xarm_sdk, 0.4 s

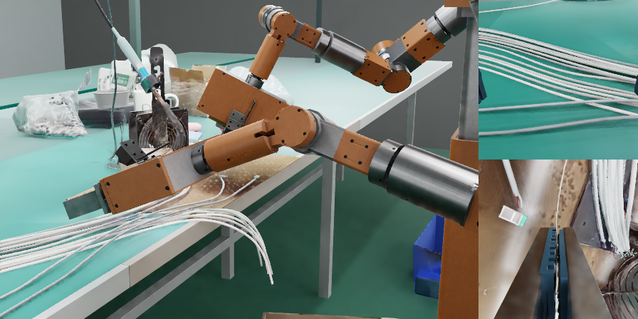R 522 -53 39, 41 18 -89, 82 36 45, 1. L 462 404 90, 92 2 -39, 2 -100 -2, 88. Camera -42 1061 338, 41 -88 -24, -91 -42 0
right.set_servo_cartesian([521.8, -53.2, 38.6, 153.4, -0.3, 113.8])
right.set_gripper_position(10)
left.set_servo_cartesian([461.5, 404.3, 89.6, -177.2, -66.8, -1.6])
left.set_gripper_position(850)

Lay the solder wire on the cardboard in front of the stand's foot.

right.set_servo_cartesian([526.3, -51.6, 29.6, 153.7, -0.2, 113.2])
right.set_gripper_position(0)
left.set_servo_cartesian([461.4, 404.4, 89.4, -177.3, -66.7, -1.5])
